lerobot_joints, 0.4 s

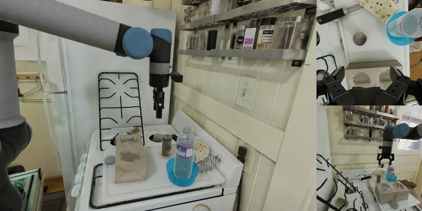R joints -194 -84 98 -104 -90 7, 541 6 281, 0 0 -100, -35 -94 0, 85. Camera 239 -552 513, 46 84 -31, 88 -46 5
{"j1.pos": -193.8, "j2.pos": -84.1, "j3.pos": 97.9, "j4.pos": -103.7, "j5.pos": -89.9, "j6.pos": 7.0, "grip.pos": 100}

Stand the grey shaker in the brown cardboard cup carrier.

{"j1.pos": -192.1, "j2.pos": -73.3, "j3.pos": 95.8, "j4.pos": -112.3, "j5.pos": -89.9, "j6.pos": 4.0, "grip.pos": 100}
